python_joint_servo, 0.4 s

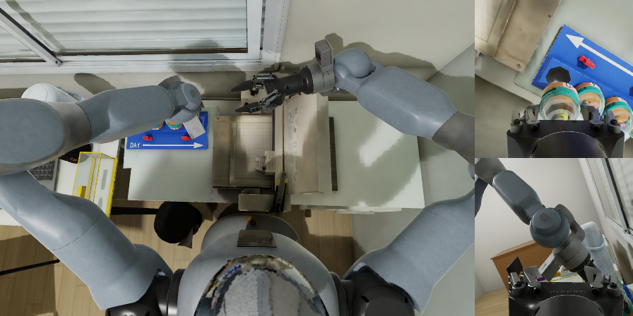R joints -139 -46 93 85 105 -1 -65, 444 46 360, -24 97 -8, 90 20 -38, 73. L joints 106 67 -53 -108 -13 5 39, 504 221 136, 31 16 -94, -49 87 -2, 64. Camera 145 9 1002, 22 5 -97, 1 -100 -5
right.servo_j([-2.434, -0.811, 1.619, 1.491, 1.829, -0.017, -1.127])
right.gripper.move(0.073)
left.servo_j([1.856, 1.175, -0.924, -1.884, -0.221, 0.084, 0.683])
left.gripper.move(0.064)

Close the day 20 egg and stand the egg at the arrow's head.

right.servo_j([-2.440, -0.799, 1.621, 1.494, 1.834, -0.011, -1.136])
right.gripper.move(0.074)
left.servo_j([1.923, 1.206, -0.931, -1.852, -0.226, 0.123, 0.688])
left.gripper.move(0.022)
